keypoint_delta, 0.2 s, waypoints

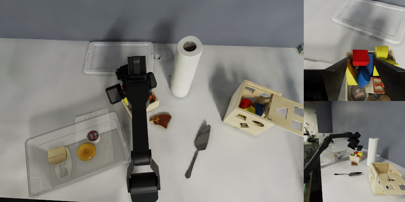R -99 673 404, -32 79 52, 89 7 45, 54. Camera 779, 0 89 45, 100 0 0

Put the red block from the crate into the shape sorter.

R496517512497500496504499502
